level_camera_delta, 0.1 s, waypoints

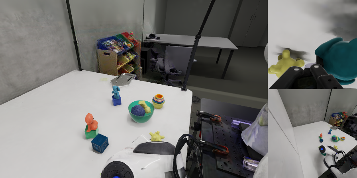R 15 523 353, 13 74 66, -99 11 8, 48. Camera 571, 0 50 86, 100 0 0

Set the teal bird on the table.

R488509495501500502460
